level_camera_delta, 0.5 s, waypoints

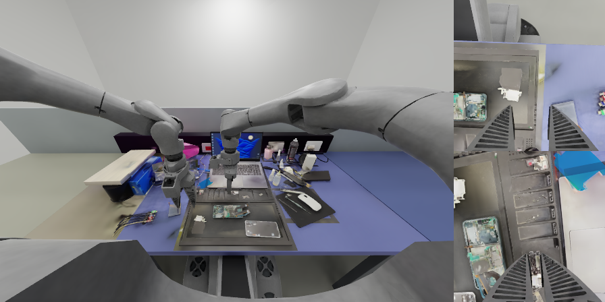R 13 529 481, 0 100 -7, 9 7 99, 17. L -174 472 354, 0 100 -1, -100 0 -4, 56. Base. Camera 573, 0 51 86, 100 0 0

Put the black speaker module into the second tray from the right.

R551504515500489500497 L500500500500500500501 B500500500
